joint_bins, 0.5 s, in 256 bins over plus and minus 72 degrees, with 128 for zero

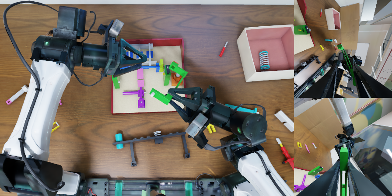R joints 21 54 24 52 -49 -43, 221 -34 342, 33 92 23, 41 -35 84, 16. L joints -10 92 92 -61 69 -28, 315 43 334, 4 -94 -33, -1 -33 94, 37. Camera 24 27 900, 32 0 -95, 0 -100 0

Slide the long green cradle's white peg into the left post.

138 153 136 144 133 114 0 123 125 122 144 125 112 106
